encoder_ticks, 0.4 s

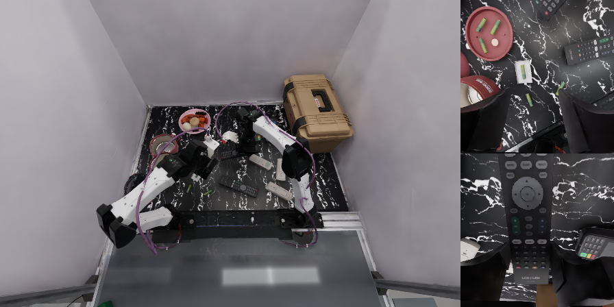R joints 35 122 111 -75 -14 -59, 336 -60 100, -7 23 -97, 99 9 -5, 50. L joints -41 62 60 -51 -9 3, 209 157 180, 55 -28 -78, -60 -79 -14, 69. Camera -179 32 952, 50 0 -86, -1 -100 0
2444,3434,3316,1199,1890,1375,50,1580,2749,2727,1465,1950,2078,69

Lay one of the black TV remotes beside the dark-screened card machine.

2412,3494,3404,1216,1953,1615,7,1515,2849,2762,1463,2055,2231,68
